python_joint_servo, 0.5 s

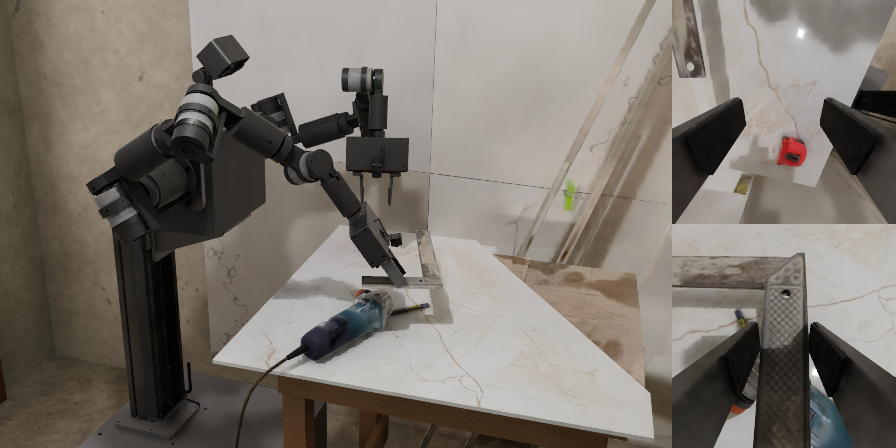R joints 32 81 124 83 108 -25 -134, 552 -199 130, 52 19 -83, 33 -94 -1, 40. L joints -20 85 141 72 80 121 -6, 399 130 182, 5 -19 -98, -95 -30 1, 62. Camera 946 -1679 806, -32 88 -34, 94 34 0
right.servo_j([0.557, 1.417, 2.172, 1.450, 1.893, -0.430, -2.345])
right.gripper.move(0.040)
left.servo_j([-0.351, 1.488, 2.469, 1.263, 1.393, 2.120, -0.105])
left.gripper.move(0.062)

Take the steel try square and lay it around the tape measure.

right.servo_j([0.853, 1.707, 2.011, 1.773, 1.880, -0.171, -1.982])
right.gripper.move(0.019)
left.servo_j([-0.381, 1.735, 2.612, 0.953, 1.516, 1.950, -0.079])
left.gripper.move(0.060)
